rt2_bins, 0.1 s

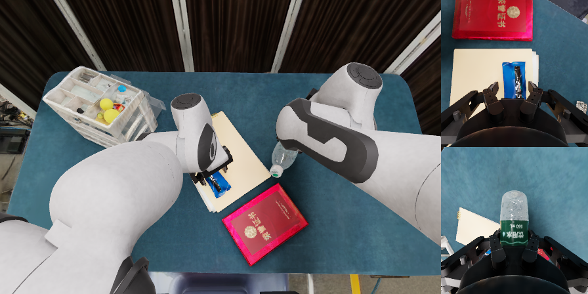R 521 -238 129, -2 17 -98, -56 -82 -14, 56. L 454 -11 27, -28 -17 -94, -54 84 1, 70. Camera 237 -28 856, 35 -1 -93, -2 -100 0

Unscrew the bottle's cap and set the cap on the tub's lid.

0 130 136 130 136 138 123 208 128 128 137 128 128 128 46
